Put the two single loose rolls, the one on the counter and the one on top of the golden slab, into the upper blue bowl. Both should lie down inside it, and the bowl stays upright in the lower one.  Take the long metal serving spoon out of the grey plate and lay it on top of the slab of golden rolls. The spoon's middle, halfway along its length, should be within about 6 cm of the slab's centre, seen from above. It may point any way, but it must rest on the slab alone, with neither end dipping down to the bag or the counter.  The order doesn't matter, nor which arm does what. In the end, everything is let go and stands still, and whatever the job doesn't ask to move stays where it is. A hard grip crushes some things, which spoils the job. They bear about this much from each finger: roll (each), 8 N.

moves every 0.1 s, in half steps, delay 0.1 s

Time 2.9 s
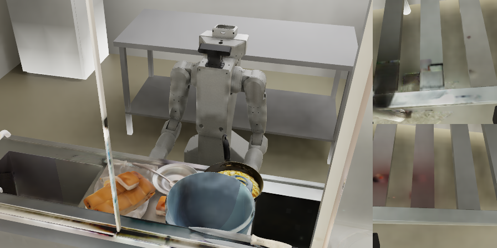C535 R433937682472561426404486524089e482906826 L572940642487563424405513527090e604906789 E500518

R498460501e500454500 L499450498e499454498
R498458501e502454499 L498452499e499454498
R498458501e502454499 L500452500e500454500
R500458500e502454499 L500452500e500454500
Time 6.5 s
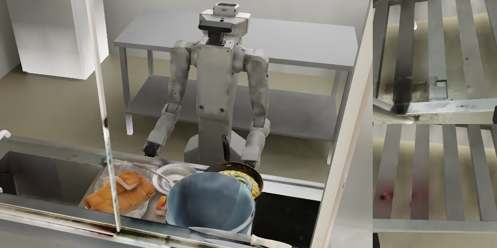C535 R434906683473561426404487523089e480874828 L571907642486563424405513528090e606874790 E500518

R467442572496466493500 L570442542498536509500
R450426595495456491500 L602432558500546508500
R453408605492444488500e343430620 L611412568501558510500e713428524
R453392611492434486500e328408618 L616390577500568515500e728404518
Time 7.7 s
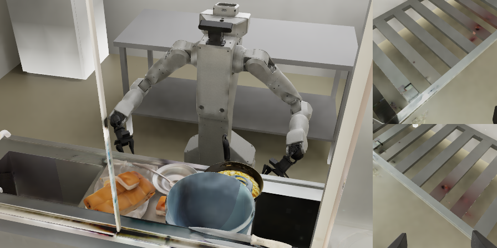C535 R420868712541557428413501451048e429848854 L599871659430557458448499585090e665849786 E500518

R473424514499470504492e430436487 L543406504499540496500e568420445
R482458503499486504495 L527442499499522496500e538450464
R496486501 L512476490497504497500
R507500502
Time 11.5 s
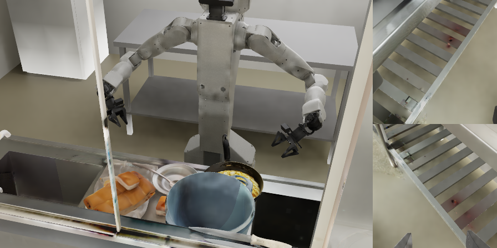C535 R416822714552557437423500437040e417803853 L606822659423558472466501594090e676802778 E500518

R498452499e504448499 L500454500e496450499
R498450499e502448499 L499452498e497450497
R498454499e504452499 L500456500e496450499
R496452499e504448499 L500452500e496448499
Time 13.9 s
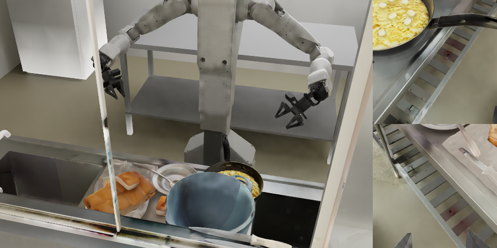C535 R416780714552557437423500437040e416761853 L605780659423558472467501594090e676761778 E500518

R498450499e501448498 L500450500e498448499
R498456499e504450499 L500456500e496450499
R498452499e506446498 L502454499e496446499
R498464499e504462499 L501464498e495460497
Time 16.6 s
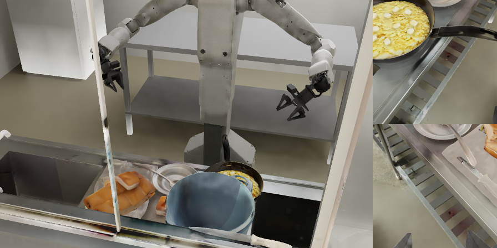C535 R416770714552558437423500437040e417750853 L606770659424558472466501594090e676750778 E500556

hold
B505500501
R498496501 L500496500 B510500501
B514500501
R500496500 B518500500
R499496498 L499496498 B519500500
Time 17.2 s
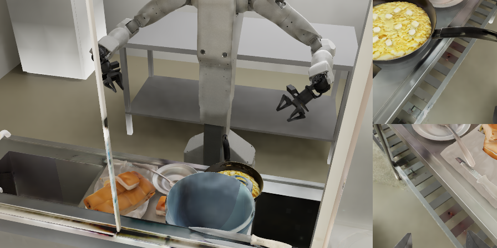C535 R416770713552558437423500437040e416750851 L605770658424558472466501594090e675750777 E500556

R500496500 B519500500
B519500500
B519500500
R499496498 B519500500
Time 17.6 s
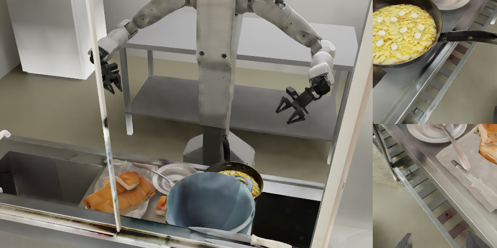C535 R415770708552558437423500437040e415750846 L604770653424558472466501594090e674750772 E500556

R499496498 B519500500
B519499500
R500496500 B519499500
R500496500 B519499500
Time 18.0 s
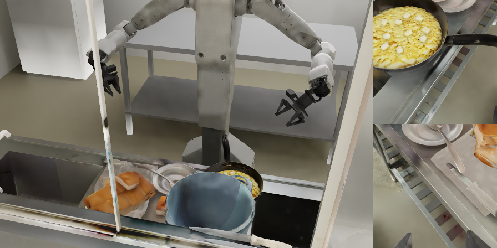C535 R413770703552558437423500437040e414750842 L602770648424558472466501594090e672750767 E500556

B519499500
B519499500
R500496500 B519499500
R500496500 B519499500
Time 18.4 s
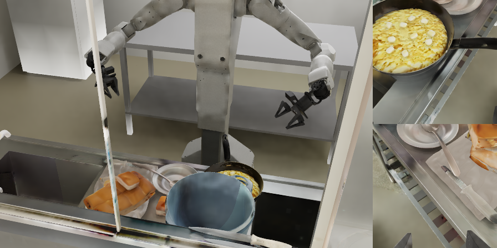C535 R412770699552558437423500437040e412750837 L601770644424558472466501594090e671750763 E500556

R500496500 B520499500
B520499500
B520499500
R500496500 B519499500
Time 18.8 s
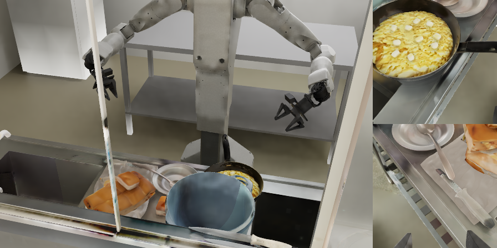C535 R411770695552558437423500437040e411750833 L600770639424558472466501594090e670750759 E500556

R500496500 B519499500
B519499500
B519499500
B519499500
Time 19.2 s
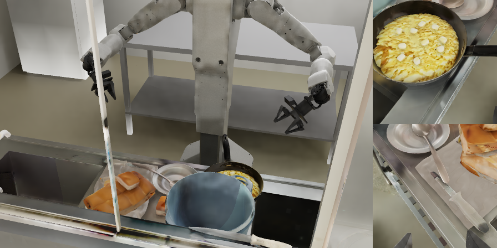C535 R409770689552558437423500437040e410750828 L598770634424558472466501594090e668750753 E500556

B519499500
B519499500
B519499500
B519499500
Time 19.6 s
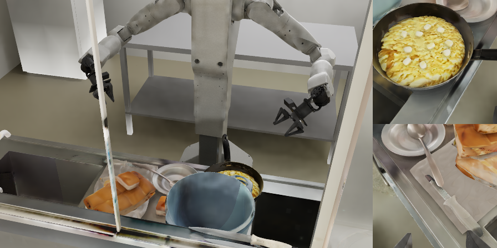C535 R408770685552558437423500437040e408750823 L597770630424558472466501594090e667750749 E500556

B519499500
B519499500
B519499500
B519499500
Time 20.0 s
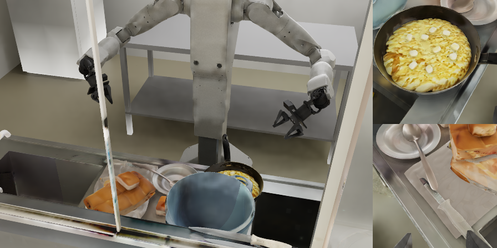C535 R406770680552558437423500437040e407750818 L596770625424558472466501594090e666750744 E500556

B519498500
B520498500
B520498500
B520499500
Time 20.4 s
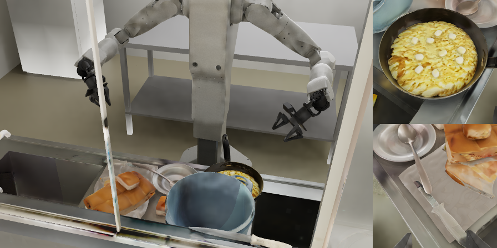C535 R405770675552558437423500437040e405750814 L594770620424558472466501594090e664750739 E500556

B519499500
B519499500
B519499500
B519499500
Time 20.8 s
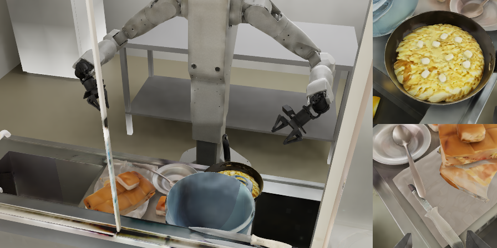C535 R404770671552558437423500437040e404750809 L593770616424558472466501594090e663750735 E500556

B519499500
B519499500
B519499500
B519499500
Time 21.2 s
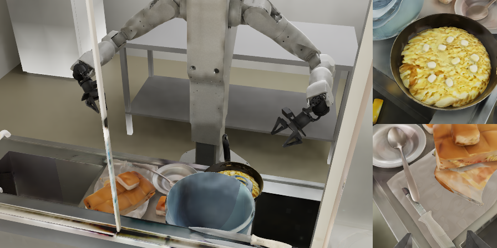C535 R402770666552558437423500437040e403750804 L591770611424558472466501594090e661750730 E500556

B519499500
L500496500 B519499500
B519499500
B519499500
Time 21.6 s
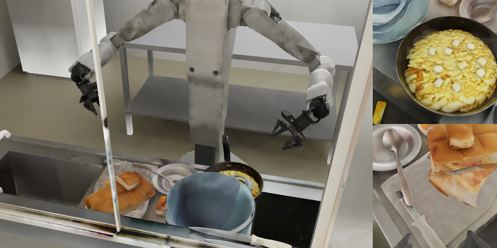C535 R401770662552558437423500437040e401750800 L590770607424558472466501594090e660750726 E500556

B519499500
B520499500
B520499500
B520499500
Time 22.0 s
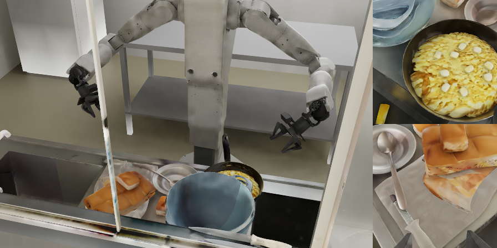C535 R400770657552558437423500437040e400750796 L589770602424558472466501594090e659750721 E500556

B519498500
B519498500
B519498500
B519499500
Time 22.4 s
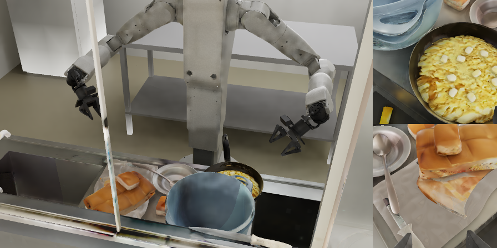C535 R398770652552558437423500437040e398750790 L587770597424558472466501594090e657750716 E500556

B519499500
B519499500
L500496500 B519499500
B519499500
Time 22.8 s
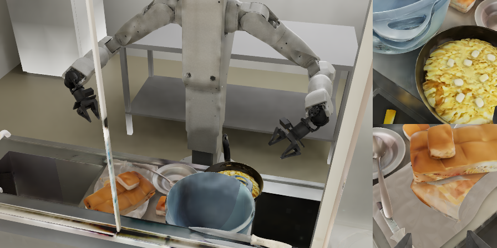C535 R397770647552558437423500437040e397750786 L586770592424558472466501594090e656750711 E500556

B519499500
R500496500 B519499500
B519499500
B519499500
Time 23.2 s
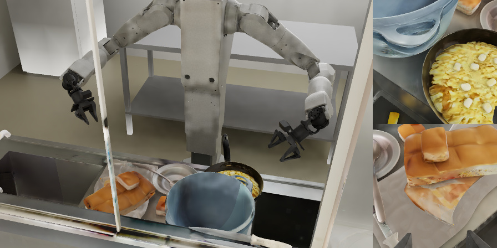C535 R395770643552558437423500437040e396750781 L584770588424558472466501594090e654750707 E500556

B519499500
B520499500
B520499500
B520499500
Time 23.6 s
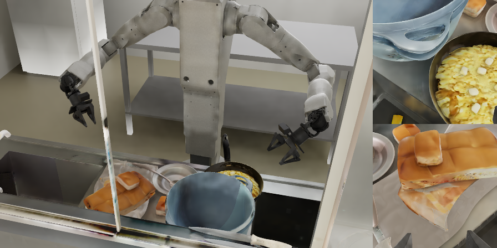C535 R394770638552558437423500437040e394750777 L583770583424558472466501594090e653750702 E500556

B519499500
B519499500
B519499500
B519499500
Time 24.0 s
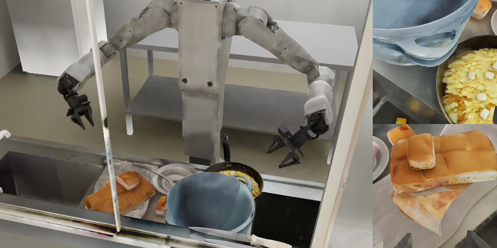C535 R392770633552558437423500437040e393750772 L582770578424558472466501594090e652750697 E500556

B519499500
B519498500
B519498500
B519498500
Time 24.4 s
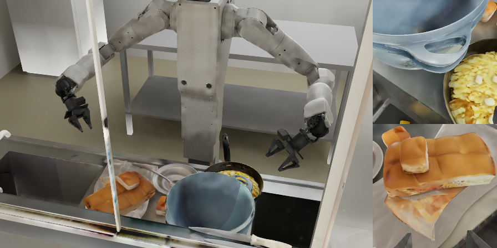C535 R391770629552558437423500437040e392750767 L580770574424558472466501594090e650750693 E500556

B519499500
B519499500
B519499500
B519499500
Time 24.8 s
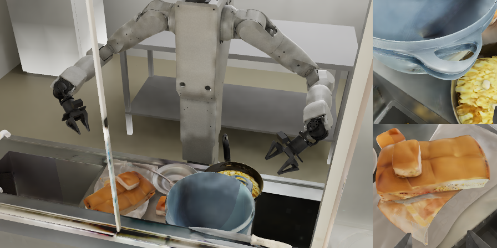C535 R390770624552558437423500437040e390750763 L579770569424558472466501594090e649750688 E500556

B520499500
B520499500
B515499500
B509499500
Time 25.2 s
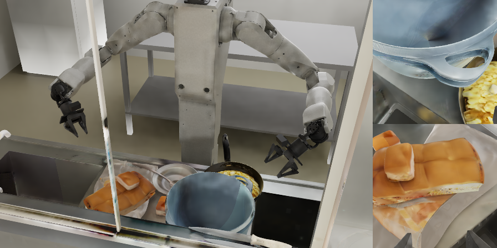C535 R388770620552558437423500437040e389750758 L577770564424558472466501594090e648750684 E500556

hold
hold
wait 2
L475498507501506496500
L449498512499512490500
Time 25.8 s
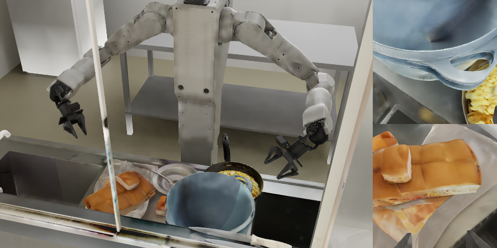C535 R388770618552558437423500437040e388750757 L576770563424559473467500594090e647750681 E500556

L405494519496522480500
L394482516495526476500
L421474508493520483500
L436474501494516485500
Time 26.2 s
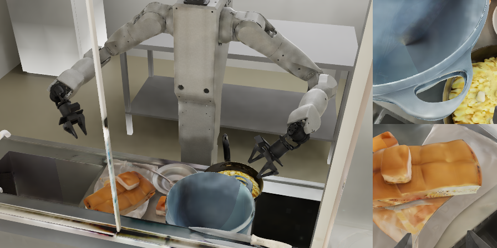C535 R388770618552558437423500437040e388750756 L561774568427567483479502598090e647748675 E500556

L440484502496514487500
L402490515496522480500
L376482519493528475500
L348478522493536469500e430500372
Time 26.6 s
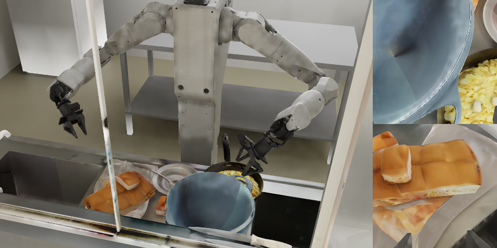C535 R388770618552558437423500437040e388750756 L547773571434575490492506599090e645746664 E500556

L319480529492542463500e401502349
L291480534490548457500e369502325
L260478541490554451500e335498300
L233476547489562445500e300486278
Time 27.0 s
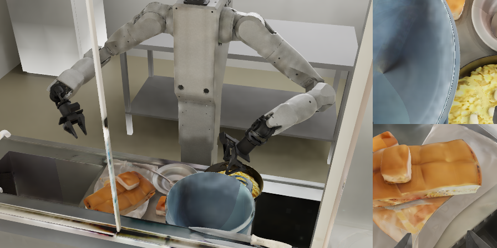C535 R388770618552558437423500437040e388750756 L535773573441580496503507600090e639747654 E500556

L208474550486568437500e265470257
L183476555485574432500e226448239
L159480559483580424500e188424229
L136486564481586418500e148400222
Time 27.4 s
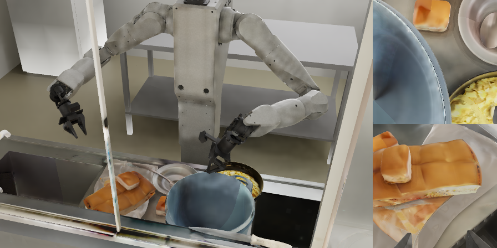C535 R388770618552558437423500437040e388750756 L519774576448585504516505599090e629749642 E500556

L114498568478592423500e120396238
R502504501 L091508575475596428500e092392256
R502498499 L077524579473600433500e072394281
R498490499e498498499 L065540580470602440500e055400309
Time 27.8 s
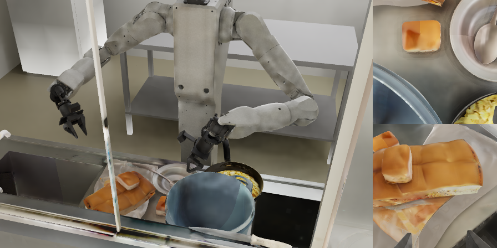C535 R388770618552557437423500436040e388750756 L499776580458590512531502595090e613748628 E500556

R500492500e496508499 L109542574472592446500e094406331
Re496512499 L140548571472586452500e121412358
R502510499 L174548566473580458500e149414386
R500510500 L226536553475568463500e200418409
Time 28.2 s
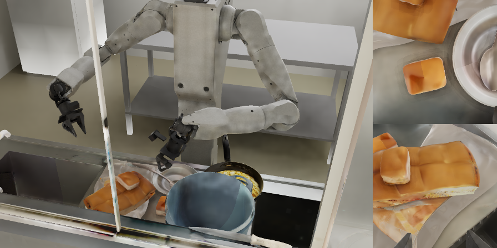C535 R387768618551558436422500437040e389749756 L477779584468593516547500588090e593745617 E500556

R500504500 L275526543477556469500e247426430
L321518536478546473500e295436446
L365508528482536480500e343448461
L405500519486524487500e391462475
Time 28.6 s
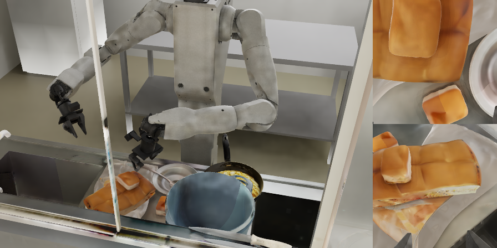C535 R388769618552558437423500437040e389749756 L452784589482597516564499576090e567739608 E500556

L444494508492512494500e439480484
L480492502
L504500491
L510508491
